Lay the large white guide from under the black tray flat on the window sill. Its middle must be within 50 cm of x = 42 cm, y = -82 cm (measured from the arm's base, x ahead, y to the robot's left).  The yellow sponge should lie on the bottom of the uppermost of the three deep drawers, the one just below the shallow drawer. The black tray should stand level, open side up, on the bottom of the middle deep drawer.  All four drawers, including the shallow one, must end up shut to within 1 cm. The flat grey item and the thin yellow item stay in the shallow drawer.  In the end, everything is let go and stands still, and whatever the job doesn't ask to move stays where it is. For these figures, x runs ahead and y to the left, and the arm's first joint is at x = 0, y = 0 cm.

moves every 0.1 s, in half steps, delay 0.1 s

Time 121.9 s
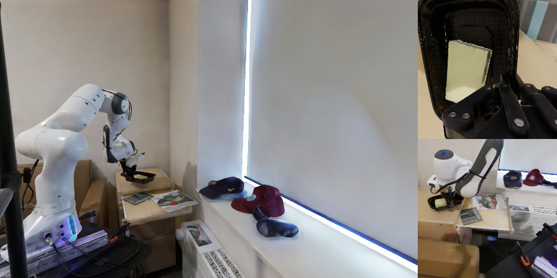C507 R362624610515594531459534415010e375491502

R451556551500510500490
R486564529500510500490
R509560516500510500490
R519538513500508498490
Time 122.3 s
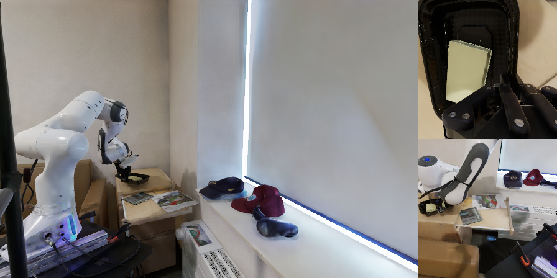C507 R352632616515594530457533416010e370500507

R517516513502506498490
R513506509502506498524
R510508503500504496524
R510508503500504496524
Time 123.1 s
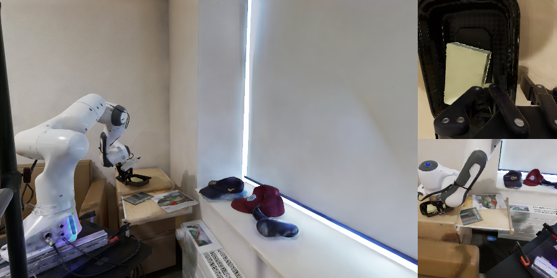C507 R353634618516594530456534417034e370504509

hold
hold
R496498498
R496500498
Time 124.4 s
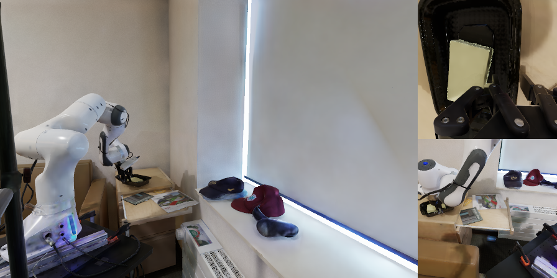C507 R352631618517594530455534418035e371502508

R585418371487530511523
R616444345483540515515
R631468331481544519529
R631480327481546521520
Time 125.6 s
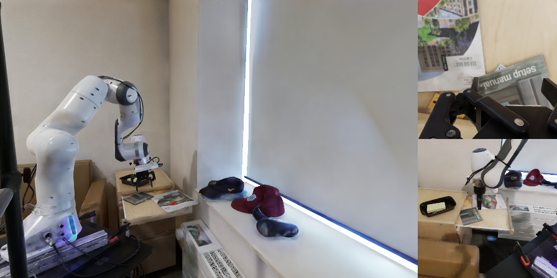C507 R400629568509600503414509450086e395480486

R588556395499522514500
R575566412501520512500
R545574443503512510500
R518578471504506508500
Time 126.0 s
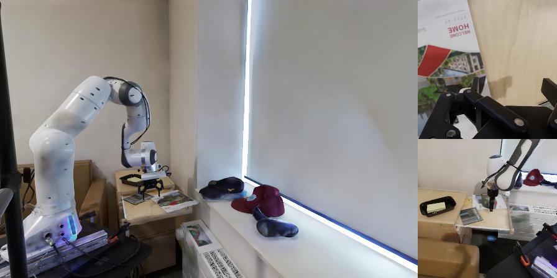C507 R415638552505600498408504460086e402482483

R500556492504502506500
R498534504506498504500
R503512512506498502500
R509500512506498500500
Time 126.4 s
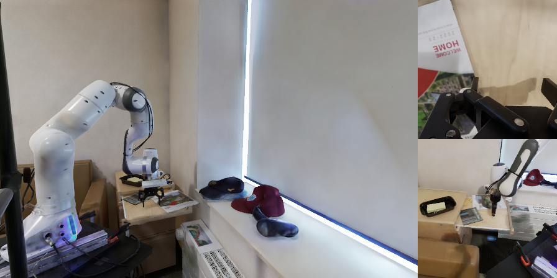C507 R414647549501600498407500463086e406487485

R511496509506498500500
R510498505
R508498502
R506500500
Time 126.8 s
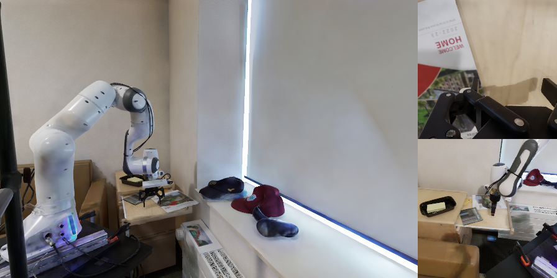C507 R416646550501600499407501462086e406487485

hold
R496500496
R494500496
R494500496
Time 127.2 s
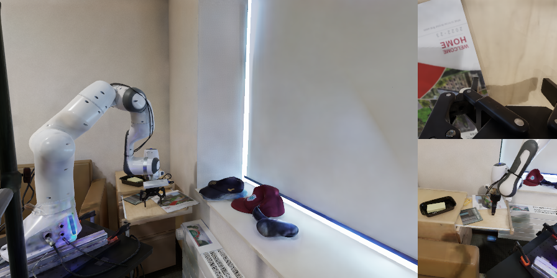C507 R417646550502600501408502462086e406487485

R496500496
R498498496
R500498496
hold
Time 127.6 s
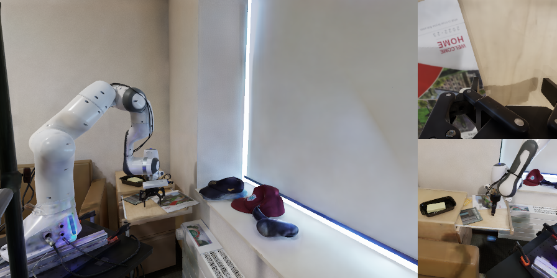C507 R416647550501600500408501462086e405487486

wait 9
R496500504
R490508509
R485514515
R481520519
R477526523
R475532527
R478536529
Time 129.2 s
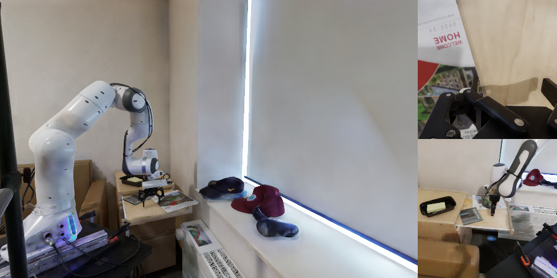C507 R414647551501600500408501460086e405488486

R482534533
R484530537
R484526537
R484526537500506498500
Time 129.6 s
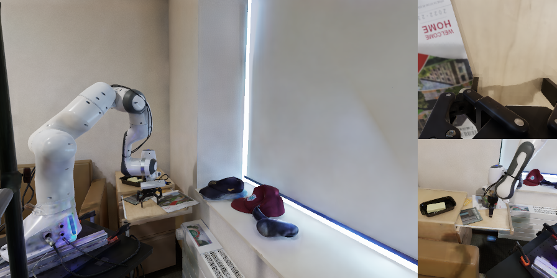C507 R411648553501600501409501459086e404489488

R482528537500506498500
R482528537498506498500
R482526537498506498500
R480526539498506498500
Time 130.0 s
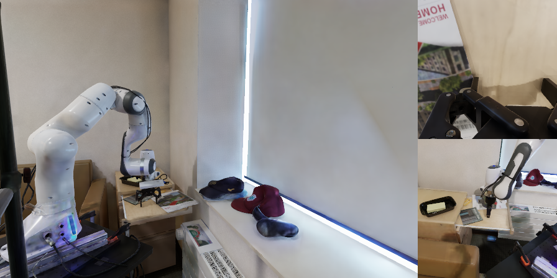C507 R408649556501600501408501460086e402490490

R478526539496506498500
R476530539496506498500
R474530541496506498500
R472528542494504498500
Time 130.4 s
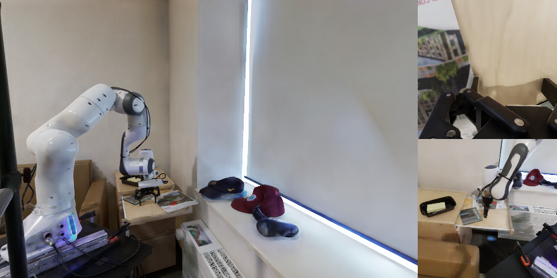C507 R405649561501600503408502460086e401491492

R472528540494504498500
R470528540494506500500
R468528542494506500500
R466524542494506500500
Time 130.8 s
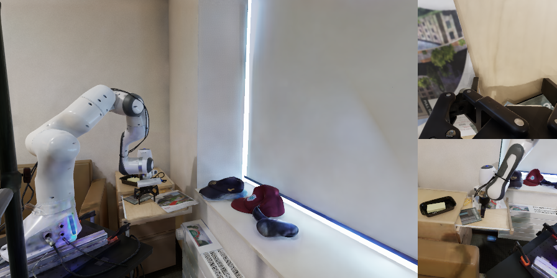C507 R403649565502600503409503459086e399493494

R466524542494506500500
R464524542494506500500
R466522542494506500500
R466522542494506500500
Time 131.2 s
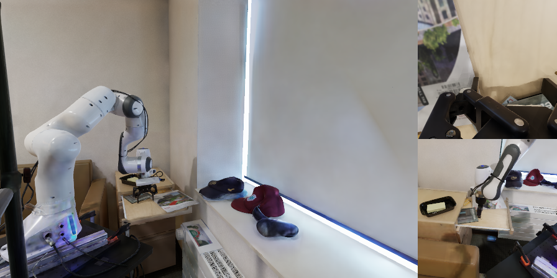C507 R399649570501600503409502459086e397494496

R468522542494506500500
R470522542494506500500
R470522540494508498500
R470522542494508498500
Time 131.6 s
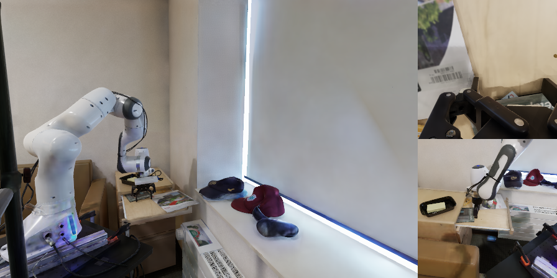C507 R395649574501600503409502459086e395496498

R470522542494506498500
R470522544494506500500
R472522544494506500500
R476522545494508500500
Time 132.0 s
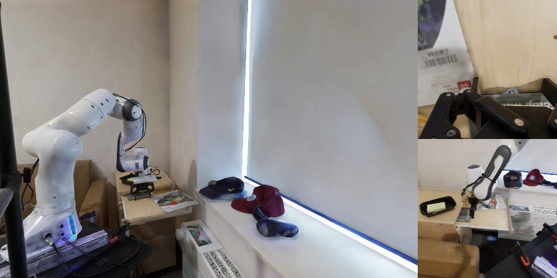C507 R392649579501600503409502459086e394498500

R476526545494506500500
R476530545494506500500
R474534545494506498500
R474536545494506498500
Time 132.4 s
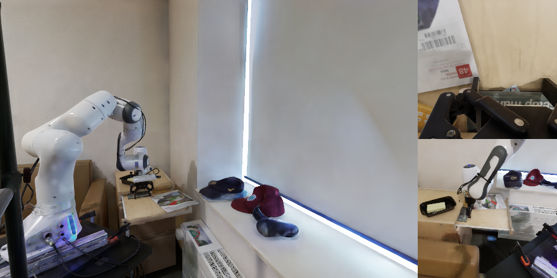C507 R389649584501600503409502459086e392500501

R474532545494506500500
R482498529494508500500
R489466511494508500500
R498438494494508500500
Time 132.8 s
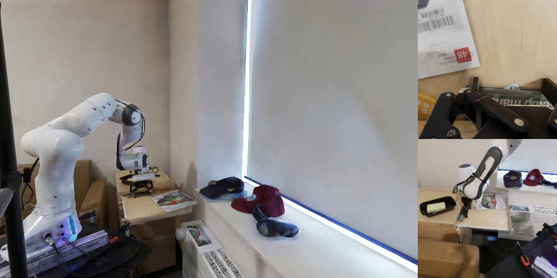C507 R387648590501600503409502459086e391501502

R505412484494506500500
R505426478494506498500
R502450472492504498500
R496478470492504500500
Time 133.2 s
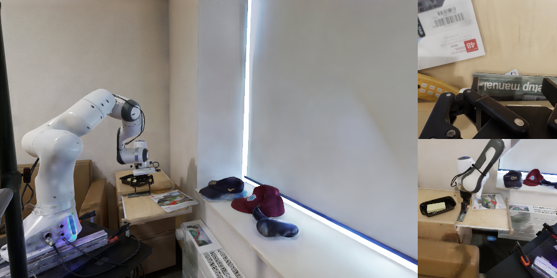C507 R388639591502600504408503461086e391497500

R491498474492502500500
R500500500500500500500
R500500500
R502498504
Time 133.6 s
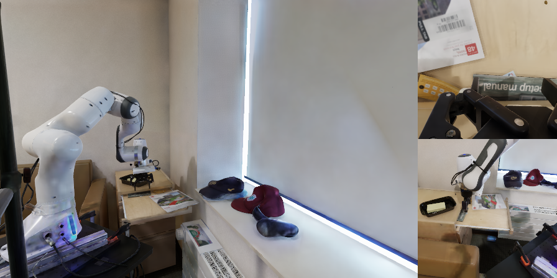C507 R388637589502600503408503461086e391494499

R500498504
R500498504
R498498504
R500498504
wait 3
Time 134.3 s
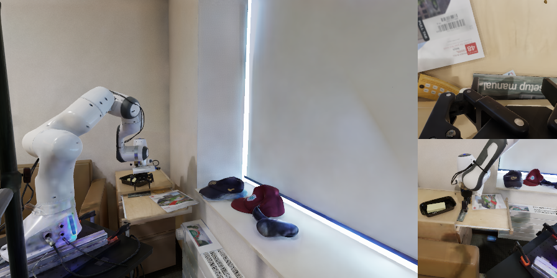C507 R388636589501600503408503461086e391494499

hold
hold
hold
hold
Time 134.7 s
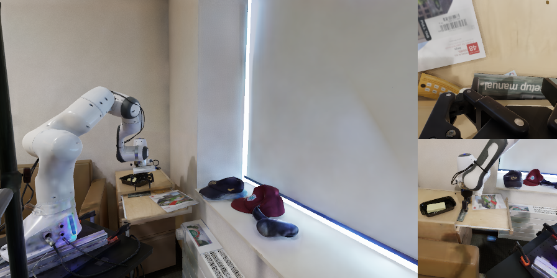C507 R389636590502600503408503460086e392494499

hold
R542498502508522500494
R584496501514542497494
R626494499522558495490
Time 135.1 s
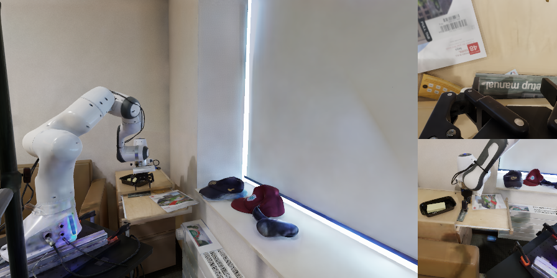C507 R390636590502600505406504465082e392494498

R648494494524564493494
R650490490524566493489
R644486490524568495494
R638484492524568495489
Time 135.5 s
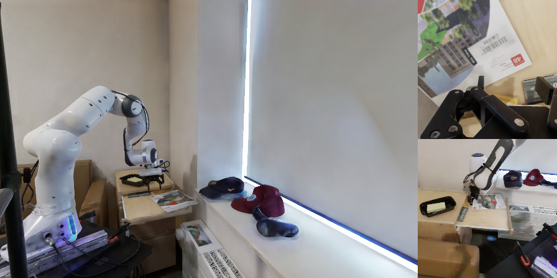C507 R412636591508598516400509497070e395494497

R636484495526570495494
R636484497526570495488
R634486499526570495493
R632488503524570495488
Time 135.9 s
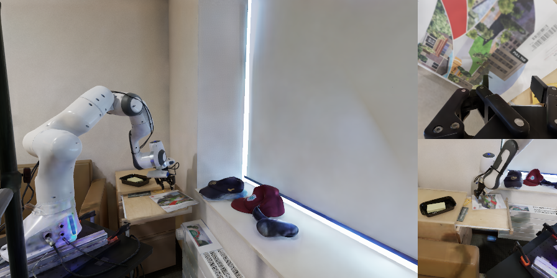C507 R434634589518595524406509533058e397494496

R635492509526570495494
R627506521524564495492
R620522531522558493500
R603544544520546493500
